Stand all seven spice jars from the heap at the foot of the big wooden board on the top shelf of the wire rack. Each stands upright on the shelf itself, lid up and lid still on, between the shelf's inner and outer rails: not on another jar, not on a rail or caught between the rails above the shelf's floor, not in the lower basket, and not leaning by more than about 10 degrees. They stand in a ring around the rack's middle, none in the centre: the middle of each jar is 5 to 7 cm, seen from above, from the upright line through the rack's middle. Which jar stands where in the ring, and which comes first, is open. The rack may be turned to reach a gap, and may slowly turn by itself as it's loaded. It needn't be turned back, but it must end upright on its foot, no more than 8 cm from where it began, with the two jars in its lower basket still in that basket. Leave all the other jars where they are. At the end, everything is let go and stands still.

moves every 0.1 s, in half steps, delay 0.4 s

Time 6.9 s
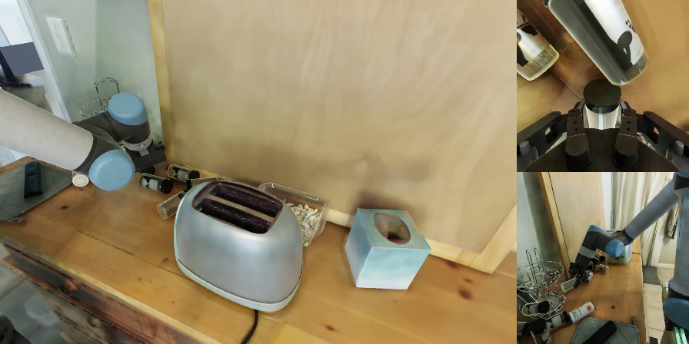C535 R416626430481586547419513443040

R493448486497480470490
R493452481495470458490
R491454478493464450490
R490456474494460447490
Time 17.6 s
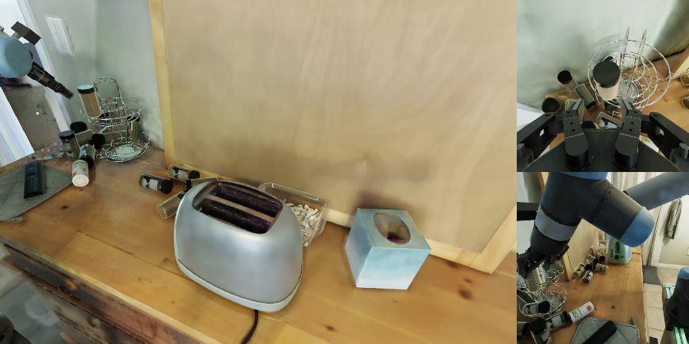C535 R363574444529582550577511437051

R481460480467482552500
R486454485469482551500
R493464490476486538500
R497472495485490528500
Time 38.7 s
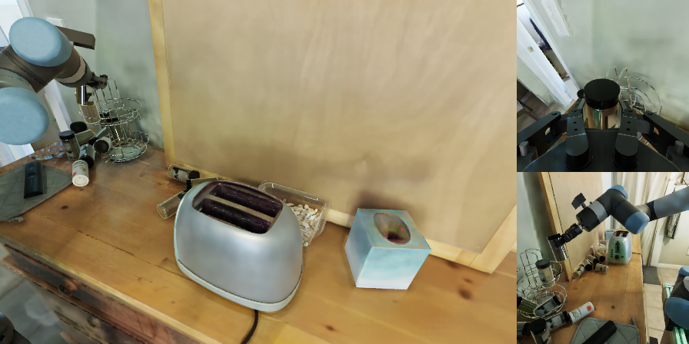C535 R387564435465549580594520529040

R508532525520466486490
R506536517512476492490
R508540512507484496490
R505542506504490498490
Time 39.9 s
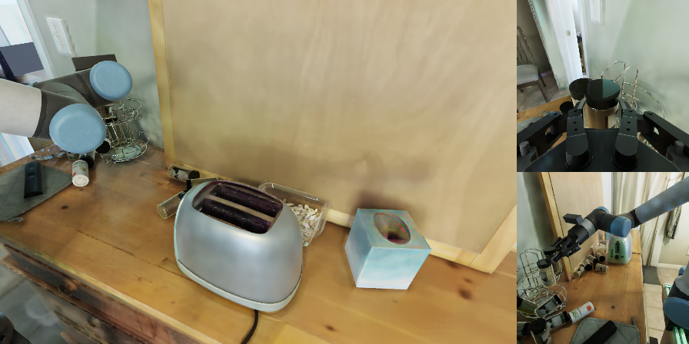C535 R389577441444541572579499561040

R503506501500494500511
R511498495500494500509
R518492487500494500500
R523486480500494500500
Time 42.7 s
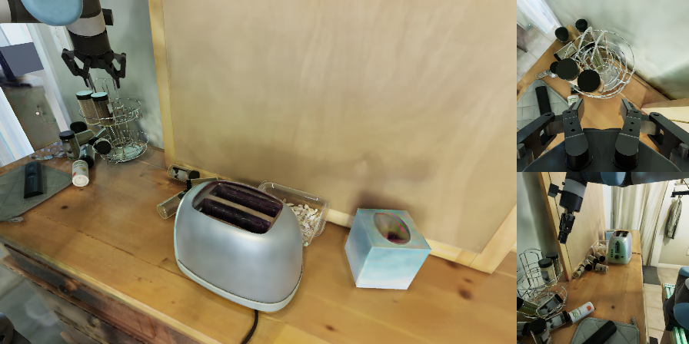C535 R400563431483593534596508527051

R499496503
hold
hold
hold
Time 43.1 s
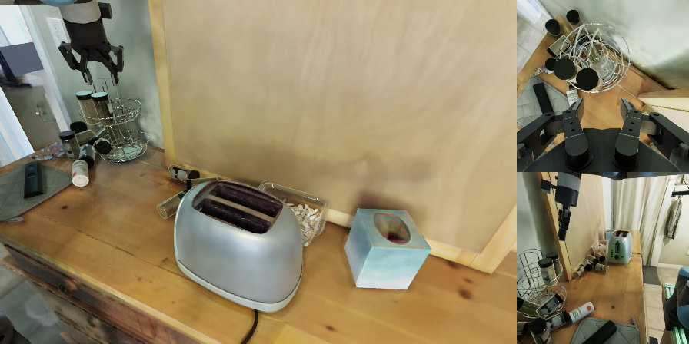C535 R401561431489596527598505521051

hold
hold
hold
R496498511498502501500
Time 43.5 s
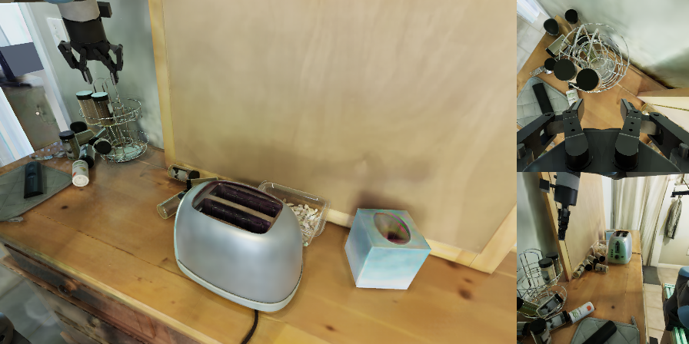C535 R400561431490596526598505520051

R487492537488508499500
R471486574476516496500
R450482611464526491500
R430484634460532486500
R416490639460532482500
R422496618469528482500
R442500582478518486500
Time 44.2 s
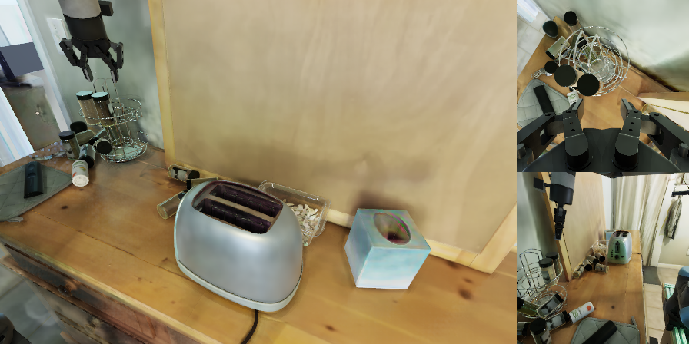C535 R399560435490597523598506517051

R462502550487512491500
R479502526493506495500
R490500512
R495500504
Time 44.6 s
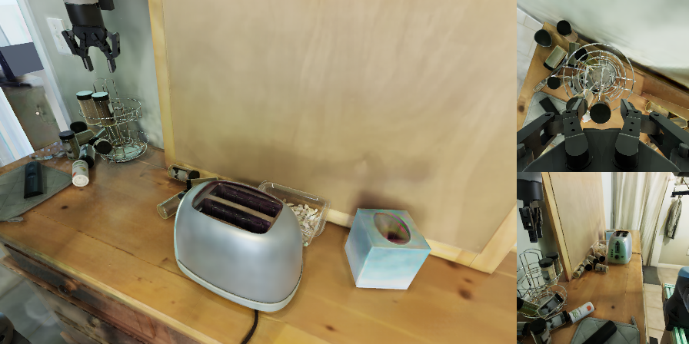C535 R391558451498600508600501504051

hold
hold
hold
hold
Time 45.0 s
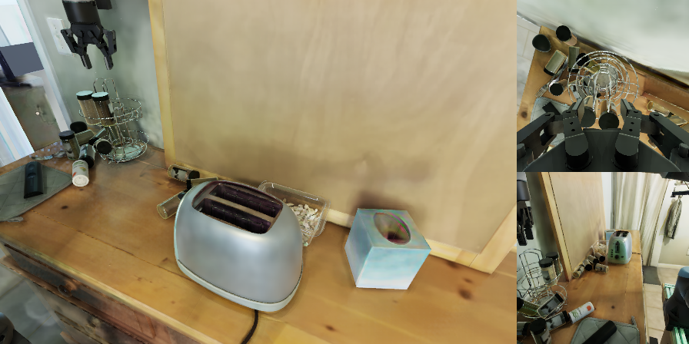C535 R387558455502600504600498500051

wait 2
R500512500500504500495
R500524500502508499495
R501534502502512499495
R500532500502512499490
R500532500502510499500
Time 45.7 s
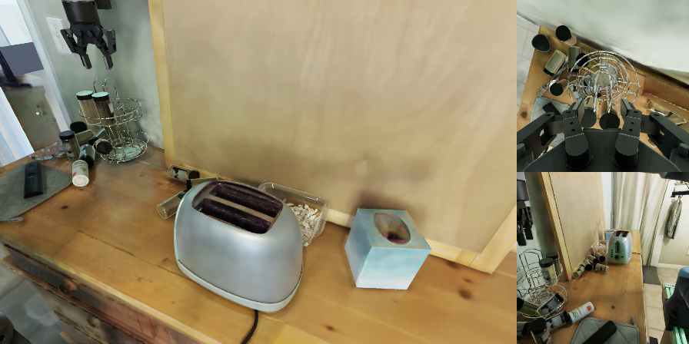C535 R387558455502600503600498500051

R500532500502506499500
R500532500
R500530500502502499504
R499526498502500499505
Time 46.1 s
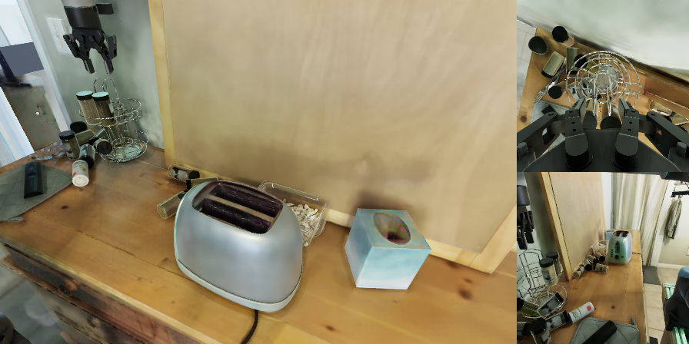C535 R387562456502600503600498496046

R499520498502500499505
R499516498500500500505
R499510498500500500490
R499508498500500500489
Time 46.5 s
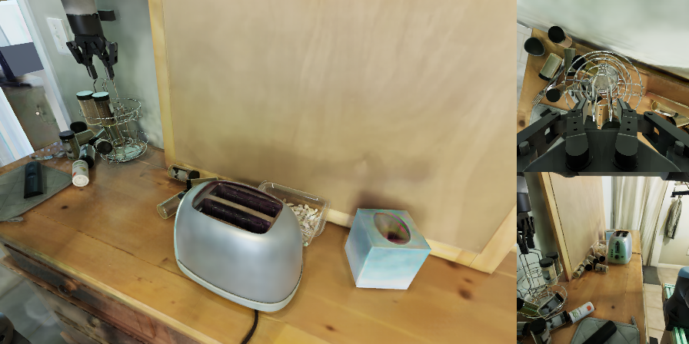C535 R387566456502600504600498494041

R499504498500508500489
R499504498500516500490
R500502500502528499500
R502502499503536501500
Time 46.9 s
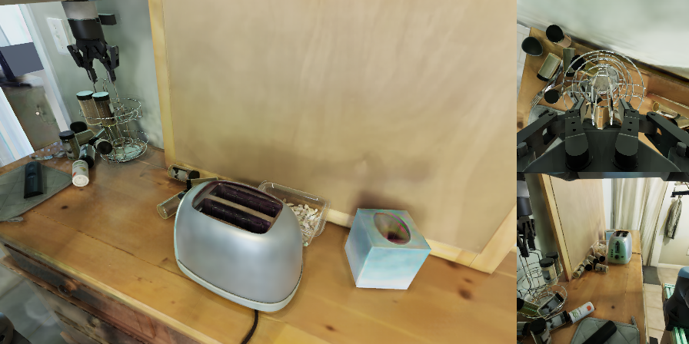C535 R387568456503600504600498494046

R502502499503546501500
R504500498503554501500
R504500498502560504500
R506498499502564504500
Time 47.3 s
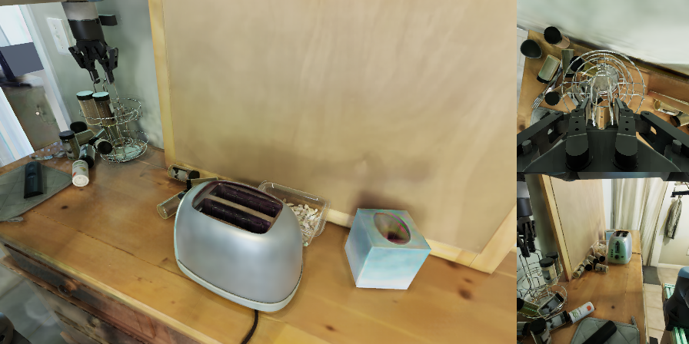C535 R387568456503600504599498487035

R508498498502566504500
R508498498504568503500
R508498498504568503500
R508498498503568501500
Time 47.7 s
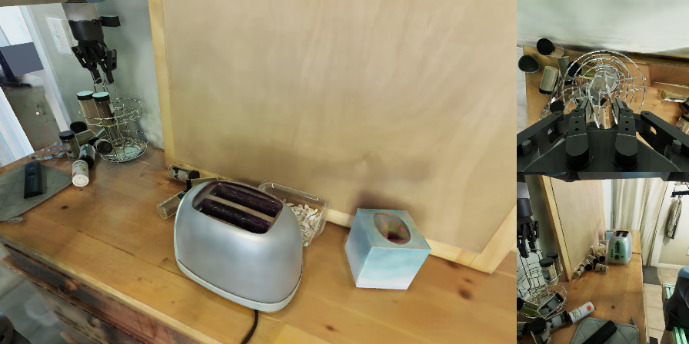C535 R387569456503600504595498468035

R508498498503568501500
R509498496502568504500
R509498496502568504500
R509498496502568504500
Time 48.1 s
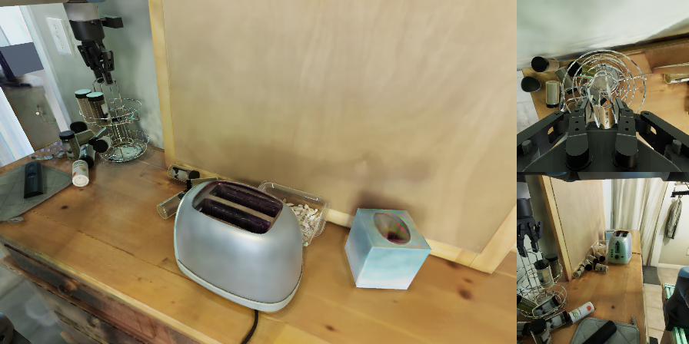C535 R388569456503600504582500443035

R508498494504568503500
R508498494504568503500
R508498494503566501500
R508498494503566501500
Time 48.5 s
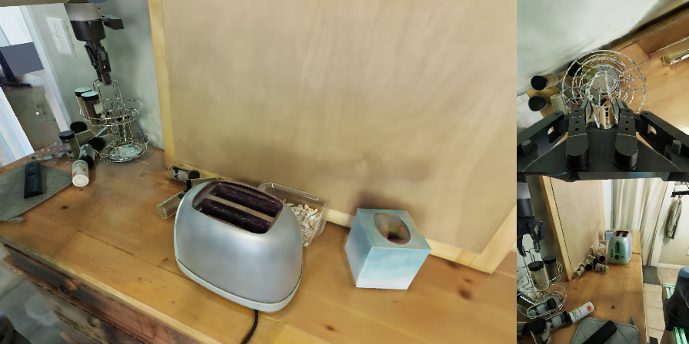C535 R389569456503600504561501421035

R507498492504566503500
R507498492504568503500
R505498493504568503500
R505498491502568504500
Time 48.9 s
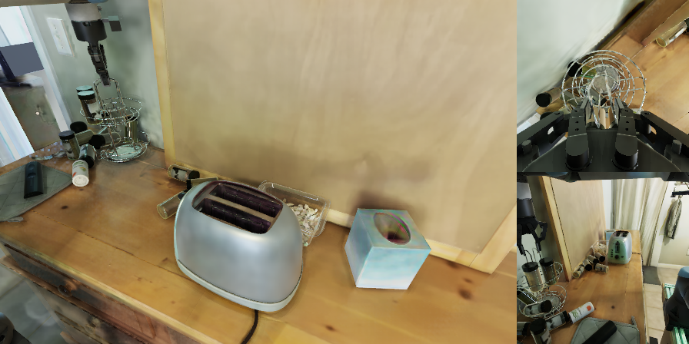C535 R390569455503600504537502407035

R505498491502568504500
R505498491502568504500
R505498491502568504500
R505498491504568503500
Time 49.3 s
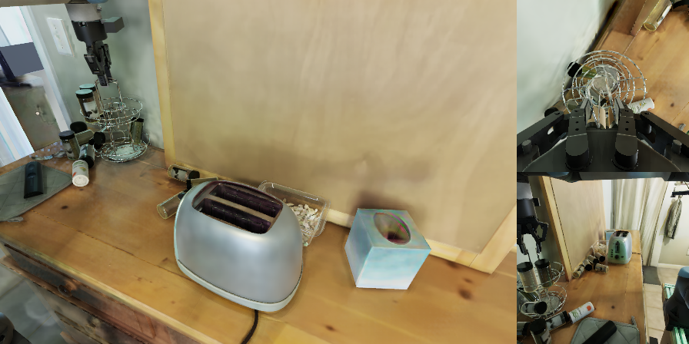C535 R390569455503600504509504401035

R502498490503568501500
R502498490503568501500
R502498490503568501500
R502498490504568503500
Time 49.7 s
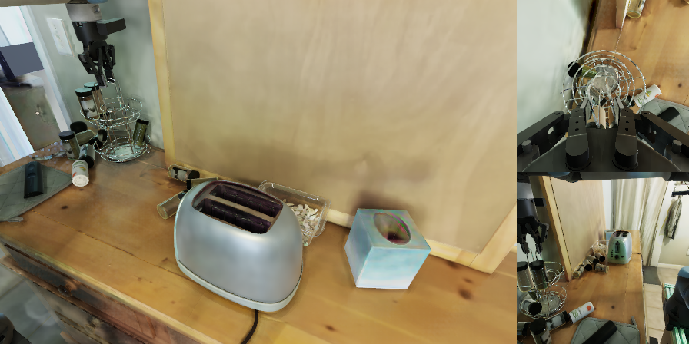C535 R390569454503600504485504401035

R500498491504566503500
R500498491504566503500
R500496491502558504500
R501496493501552502500
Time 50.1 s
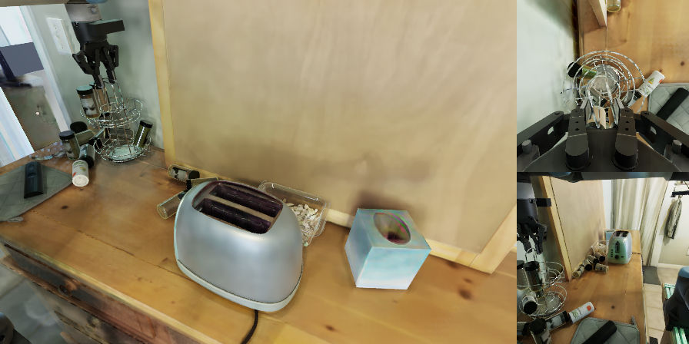C535 R391569453503600504458505409035

R499496494501536502500
R500498496501524502500
R501496497500512500500
R501496497502506499500
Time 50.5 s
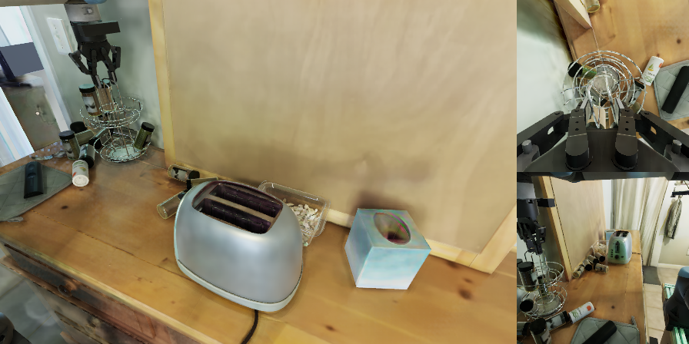C535 R390569452503600504436505424035

R501496497
R501496497
hold
hold
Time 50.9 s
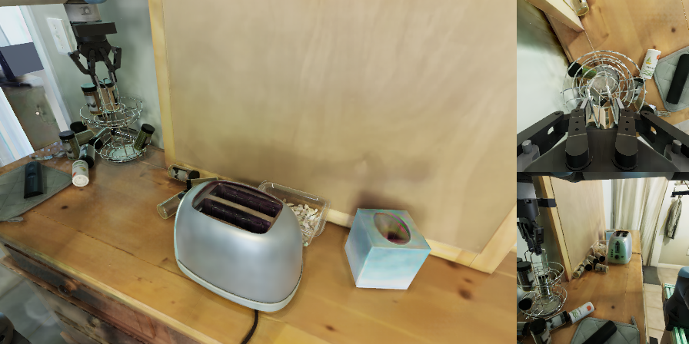C535 R390569452503600503427504432035

hold
hold
hold
hold
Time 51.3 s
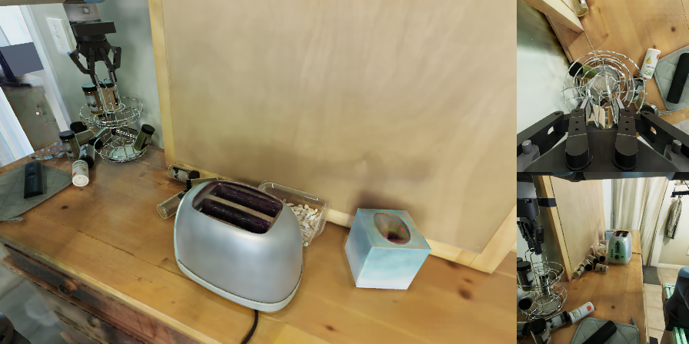C535 R390568452503600504426505433035

R500498500498500501519
R500496500498500501519
R500486500498500501519
R500476500500500500519
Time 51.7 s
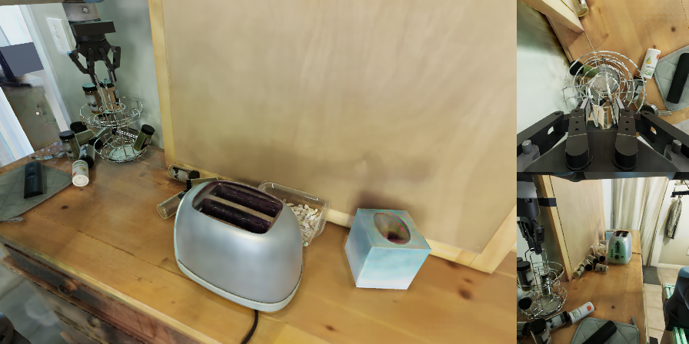C535 R390568452503600504426505433035

R500470500500500500507
R500464500
R500460500501496502500
R499458498501492502500
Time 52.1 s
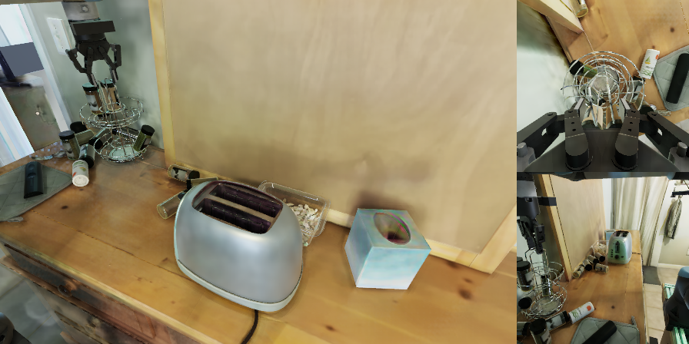C535 R390567451503600504426505433050

R497458495501478506500
R495458494502466508500
R494456492503456512500
R493456490504448513500
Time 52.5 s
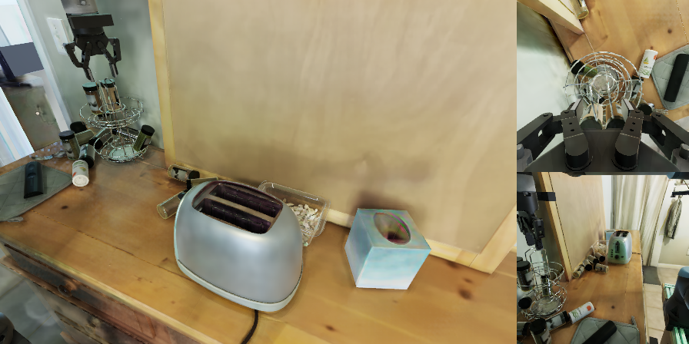C535 R390564451503600504426505432054

R494464492503458510500
R495474494502470508500
R496484497502484504500
R497490499501492502500
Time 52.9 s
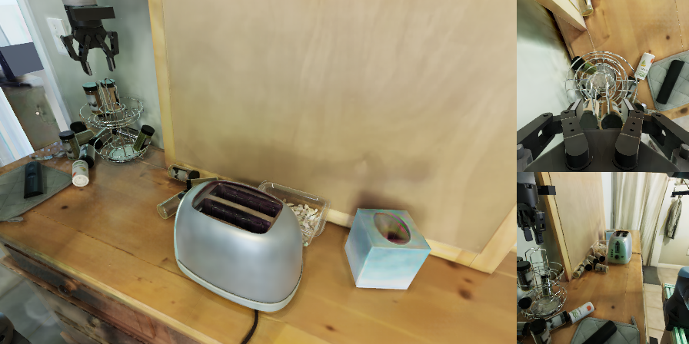C535 R390559450499600504437503422054

R500492500
R500494500
R500494500
hold
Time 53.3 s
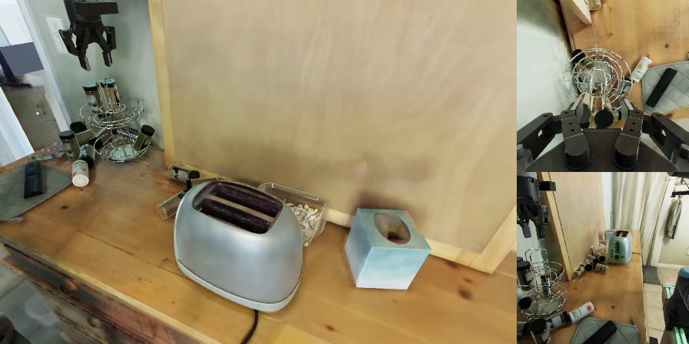C535 R389556450495600505447501415054

hold
hold
hold
hold
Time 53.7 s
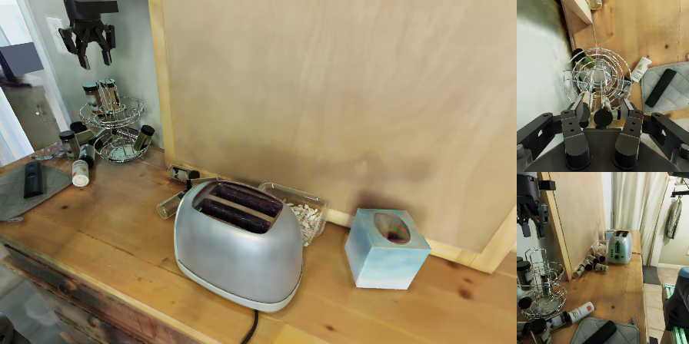C535 R389555450495600505447501415054

hold
R503504496
R508506485500492500500
R516512465498484501500
R526520443497474499500
R534528419496462500500
R540538398496454500500
R542546380494446501500
R542552366494440501500
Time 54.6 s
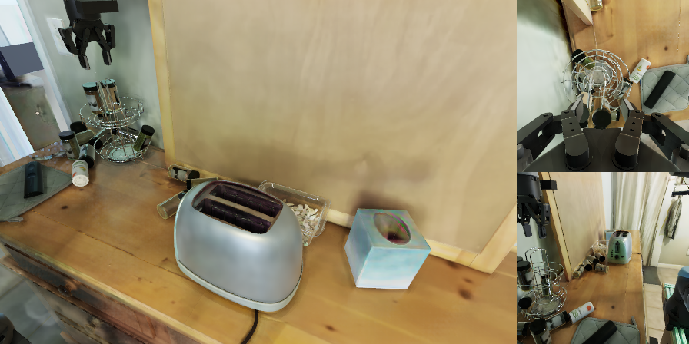C535 R390555448495600505449501414054

R537558357495436503500
R533564353493434504500
R527568354494434505500
R519568362494438505500
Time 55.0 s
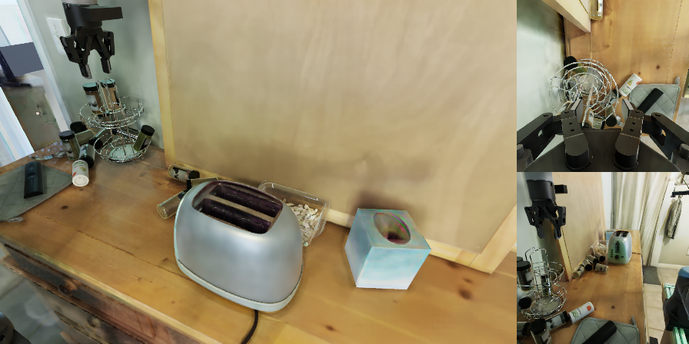C535 R395560435494600502468500405054

R513566371496442506500
R507560387496448506500
R504552407498458505500
R502542430498468505500
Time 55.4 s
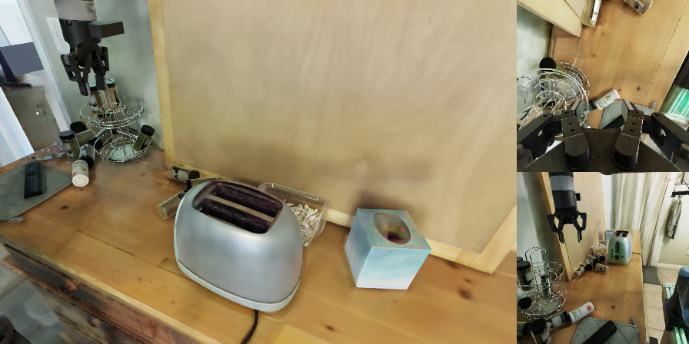C535 R399567417493600497495497400054

R500528455499480503500
R500520473499488503500
R500512487498494501500
R499508494
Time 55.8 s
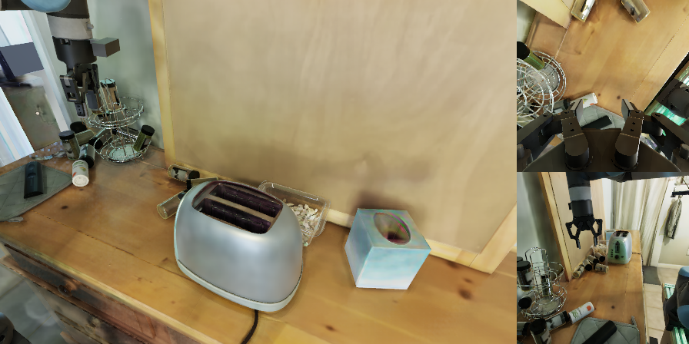C535 R400573405491599495515496401054

R501506497
R499506498
R499506498
R499504498
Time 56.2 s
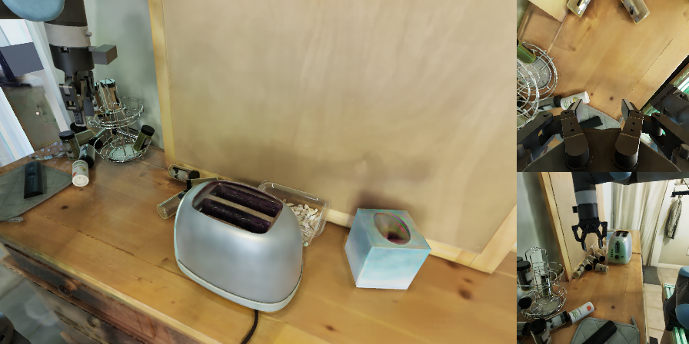C535 R400575402491599494520496402054

hold
hold
hold
hold
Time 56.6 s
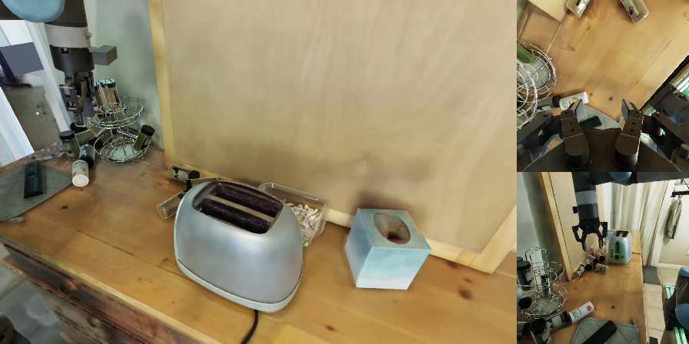C535 R400575401491599494520496402054

R504504503500498500500
R515510504499494503500
R533520504497488504500
R555534504496480506500
R580548504495472509500
R603560501495466513500
R621572497494460516500
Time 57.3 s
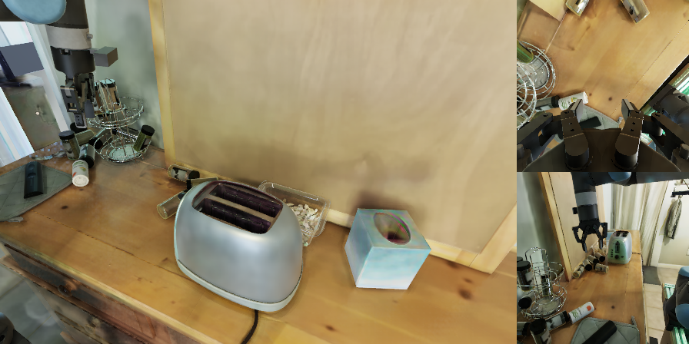C535 R401576401490599493522495403054

R635584490496454520500
R645594483495450522500
R650600474499448525500
R651604467500448527500
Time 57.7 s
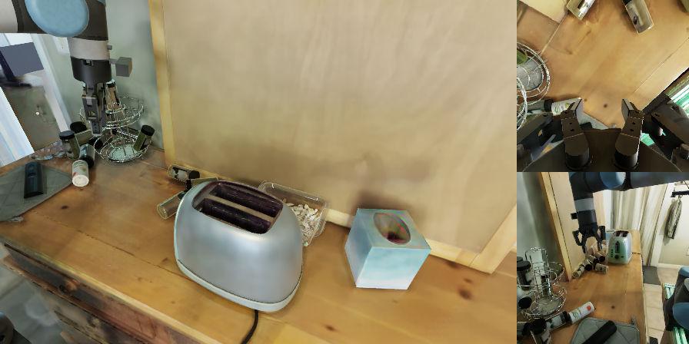C535 R410583402487599489534494406054

R648606457502448528500
R641606451503450530500
R630600448505454529500
R615592448507458528500
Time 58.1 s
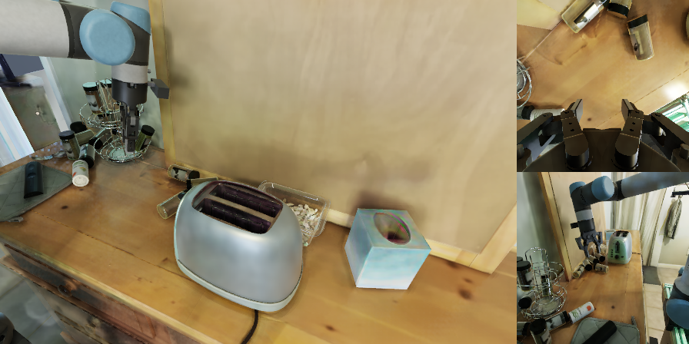C535 R425593400481597484550496414054

R599582452507464523500
R579566457507472519500
R559548467507480514500
R540530478504488509500
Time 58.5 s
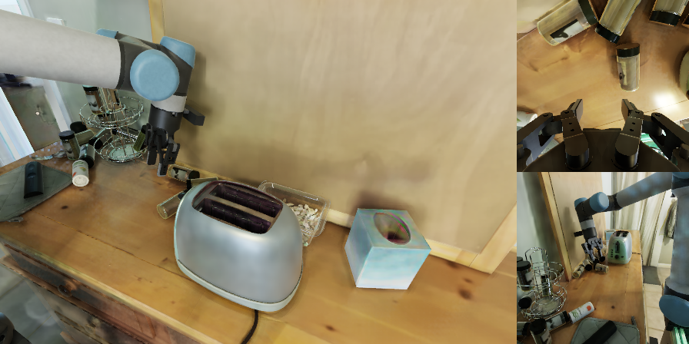C535 R441606394473594480568504426054

R525516488504492505500
R515508495
R511502499
R507500501
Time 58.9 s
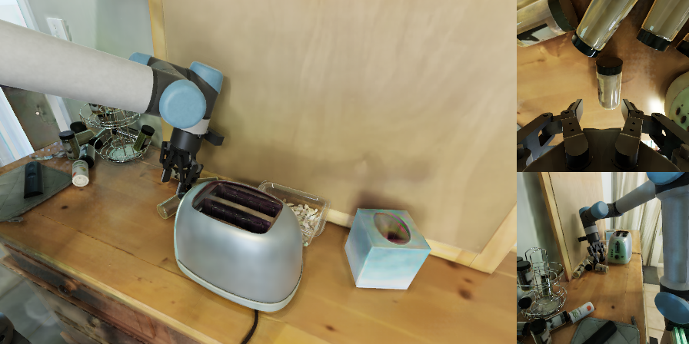C535 R451614389467592479576512436054

R507498501
R504498500
R504498500
hold
